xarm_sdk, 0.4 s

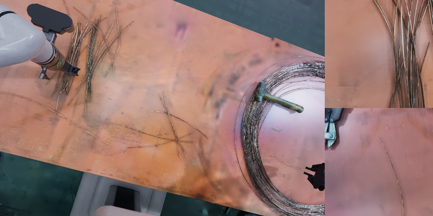R 273 -580 83, 3 -12 -99, -99 9 -5, 13. L 369 317 23, 0 0 -100, -1 -100 0, 13. Camera 295 80 709, 7 -14 -99, 28 -95 15
right.set_servo_cartesian([272.9, -580.0, 83.0, -177.4, -6.8, -95.5])
right.set_gripper_position(173)
left.set_servo_cartesian([368.9, 316.8, 23.0, -180.0, 0.0, -0.6])
left.set_gripper_position(172)

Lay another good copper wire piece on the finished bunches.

right.set_servo_cartesian([273.0, -579.8, 83.0, -177.4, -6.9, -95.6])
right.set_gripper_position(179)
left.set_servo_cartesian([359.3, 290.6, 77.7, -180.4, -0.2, -7.1])
left.set_gripper_position(181)
